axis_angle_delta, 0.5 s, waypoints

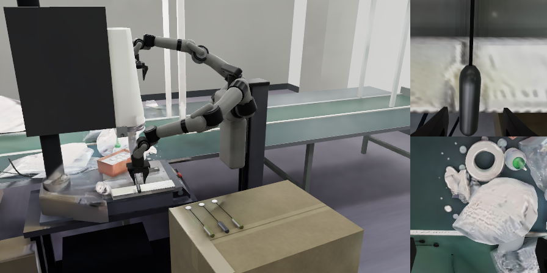R 491 -281 485, 0 0 -100, 100 0 0, 89. L 585 173 91, 0 -1 -100, -100 4 0, 41. Base. Camera 846 1687 867, -34 -88 -34, -93 36 0

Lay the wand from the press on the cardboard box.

right position: 0.0 0.0 0.0; rotation: -0.42 -0.77 0.47 0.1
left position: 0.4 0.1 -0.2; rotation: 0.96 0.23 -0.13 0.2; gripper: 4.2
